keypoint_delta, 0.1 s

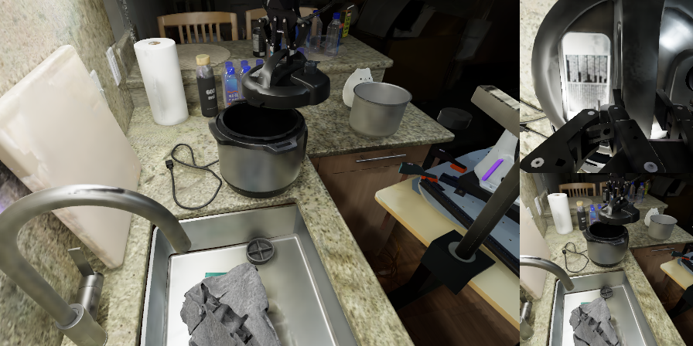R 58 232 728, 4 100 1, 80 -2 -60, 30. Camera 555, 0 64 77, 100 1 0

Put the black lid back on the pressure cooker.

R467486465515499478469501519
